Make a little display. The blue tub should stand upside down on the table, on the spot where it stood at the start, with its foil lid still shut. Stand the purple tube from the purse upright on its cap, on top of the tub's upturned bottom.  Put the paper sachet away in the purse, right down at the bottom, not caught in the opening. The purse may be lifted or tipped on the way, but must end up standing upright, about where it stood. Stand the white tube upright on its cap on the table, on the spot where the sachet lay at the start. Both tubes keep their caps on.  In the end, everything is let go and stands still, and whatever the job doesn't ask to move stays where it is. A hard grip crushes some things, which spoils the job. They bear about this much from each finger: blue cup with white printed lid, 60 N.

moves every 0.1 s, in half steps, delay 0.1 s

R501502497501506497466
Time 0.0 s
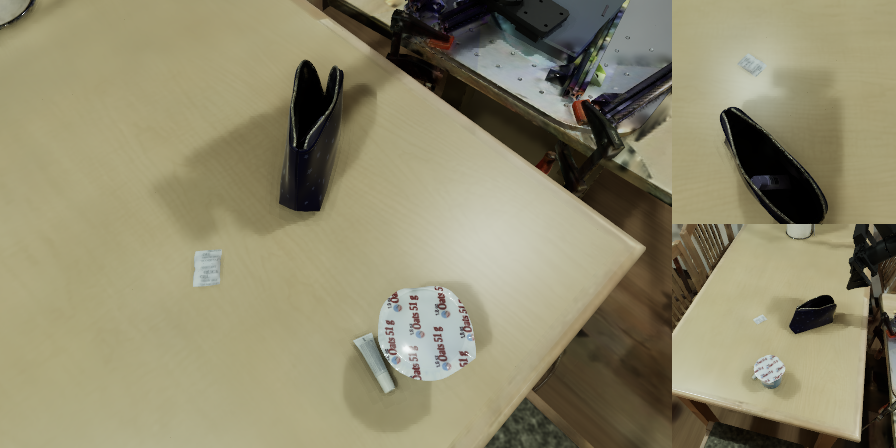C564 R506576362445570454434498575074

R498504494501510494466
R497510488501522487480
R499520484502532480500
R503534482503542472505
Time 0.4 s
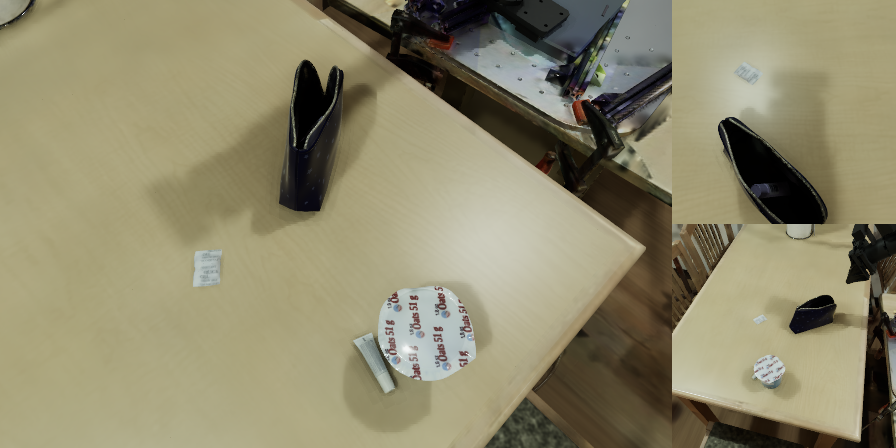C564 R504575360443569455438500578039

R506544484506550468500
R505544485506554465500
R508544486508556464500
R508546486508556464500
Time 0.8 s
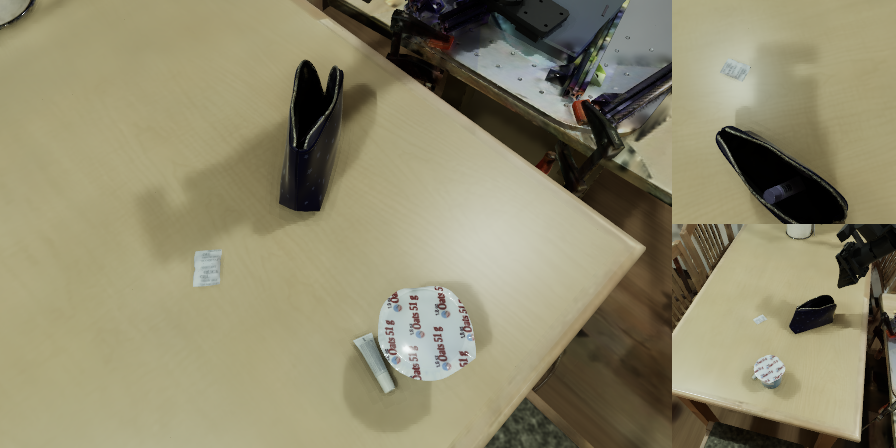C564 R503578353445577468458508590040

R510546486508556464500
R512550485507556462500
R513548487507556462500
R514540496508542471500
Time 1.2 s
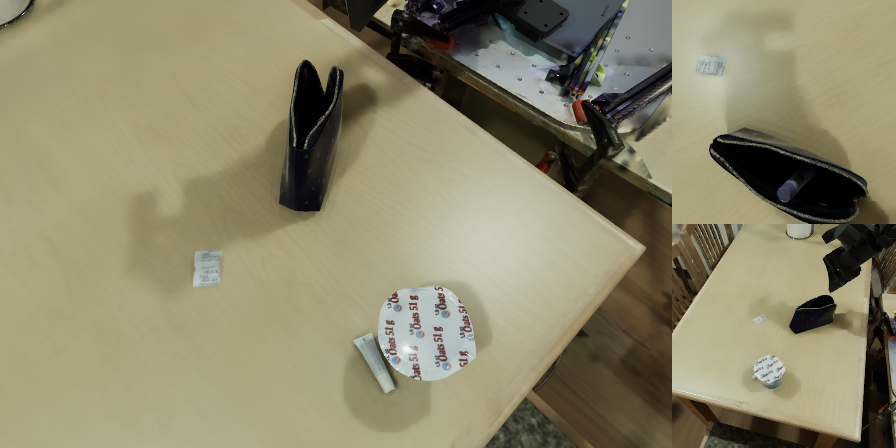C564 R502582348450585480483513598040

R516538499507538474500
R516534499508534476500
R513532494507532477500
R511532495508526479500
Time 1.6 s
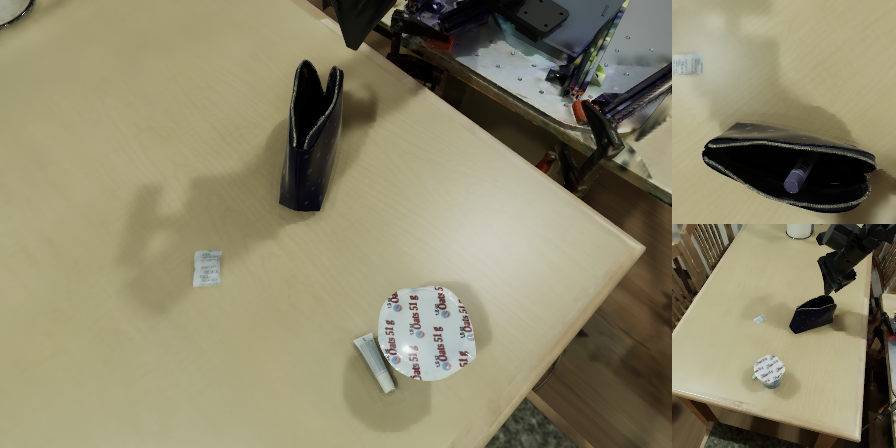C564 R502584346455588487498514599040

R514534500509524480500
R514530500509522480500
R514530496507520481500
R513530494507520481500
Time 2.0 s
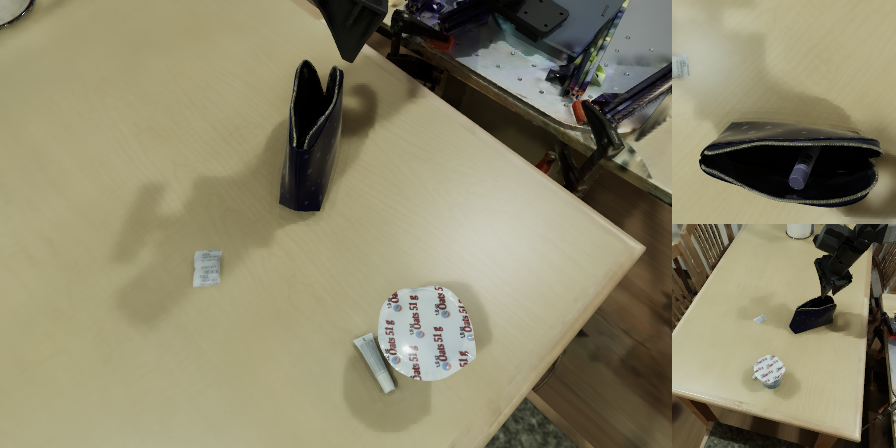C564 R502587343460591492511514598040

R515528498508514483500
R515526502508510486500
R518522505507506489500
R516520506508504490500
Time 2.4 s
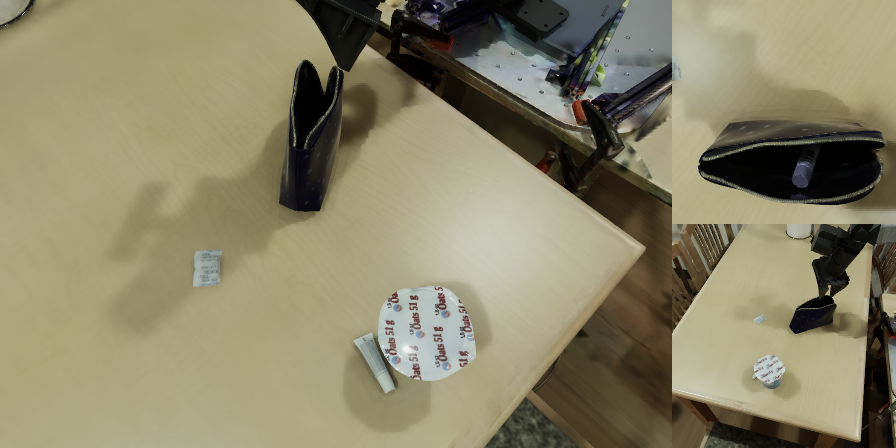C564 R502588342462592495517513598040

R516520506506502491500
R515520505506502491500
R512518504506500491500
R508516505506500494500
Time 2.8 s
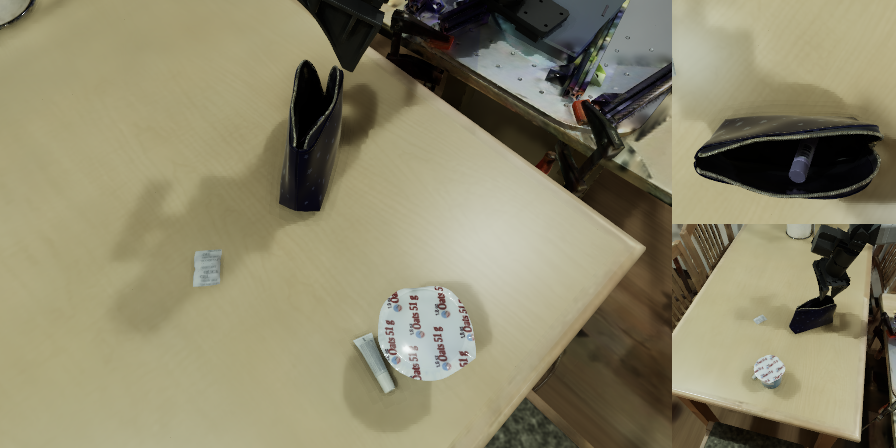C564 R503589343464593496518511598040

R505510504
hold
hold
hold
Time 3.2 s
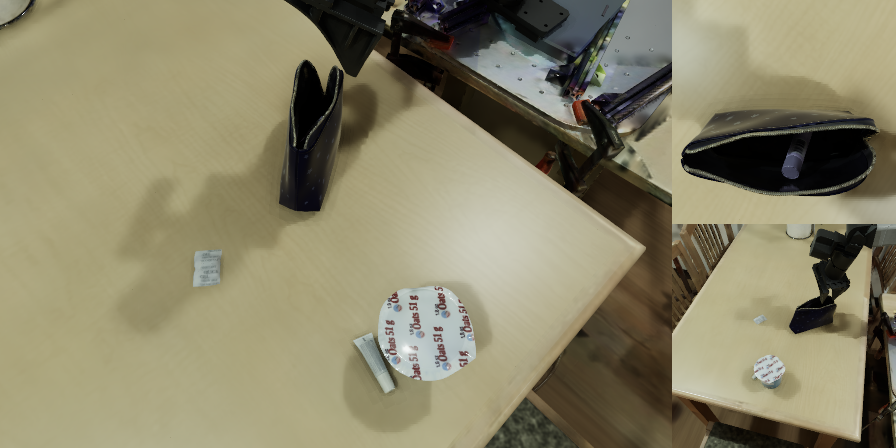C564 R504590343466594498519509598040

R491506501500502496500
R482512505502506492500
R462526507504512483500
R444536509506516475500
R442554513506518475500
R454568513504516473500
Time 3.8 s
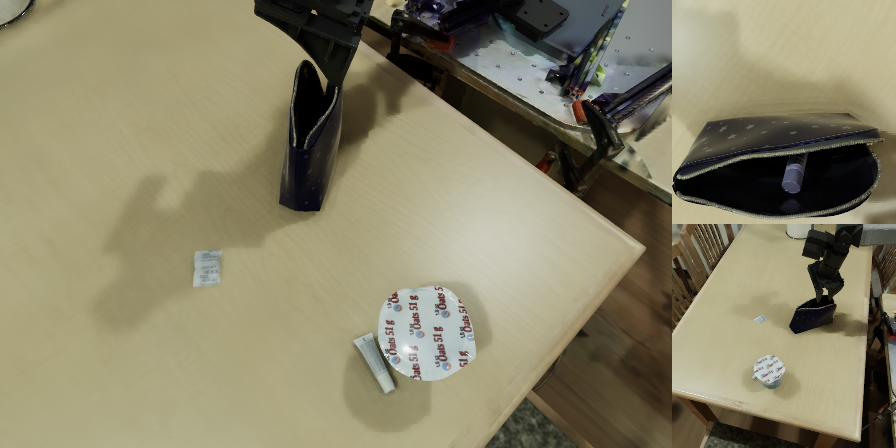C564 R496596343475597502526505596040

R479554511503510479500
R494554502500506488500
R500548496
R500546493
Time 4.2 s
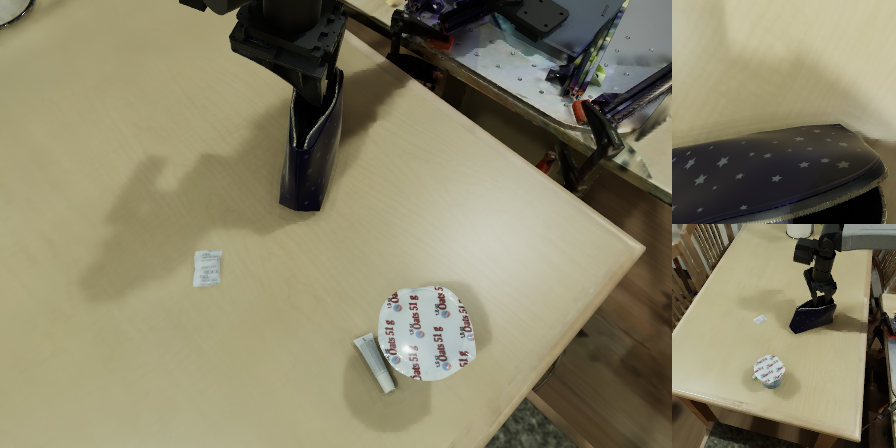C564 R495607346486599507531497595040

R496538490493502504500
R489526486491502508500
R489522486491502508500
R486516485492500510500
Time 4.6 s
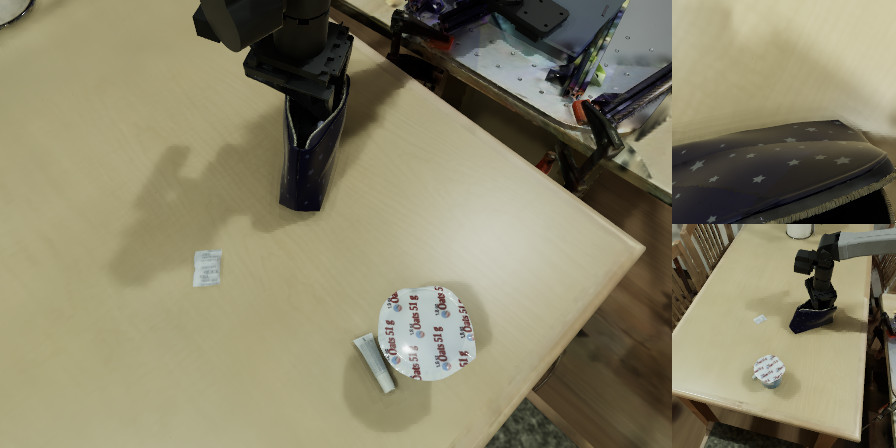C564 R497614346489599508531495595040

R484508486490500511500
R490504488491500508500
R495504489492500503500
R498502489491500501500
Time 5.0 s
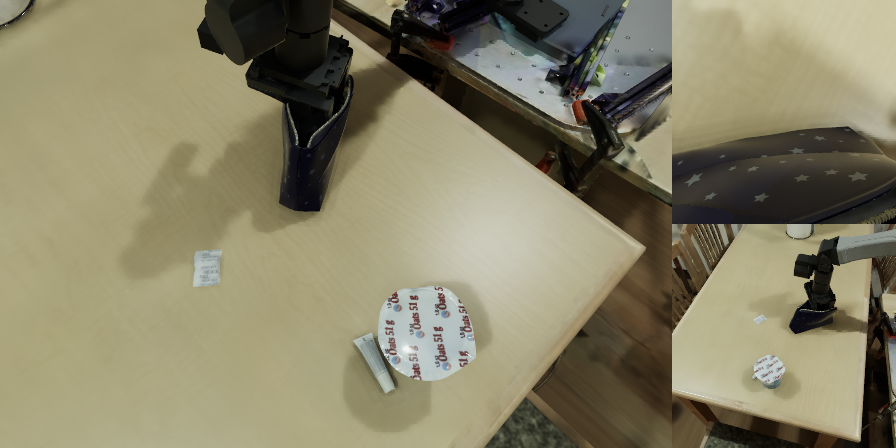C564 R497617346488599507531497595040

R498504489491500496500
R501508490490500492500
R500506493491500494500
R500506493493500497500
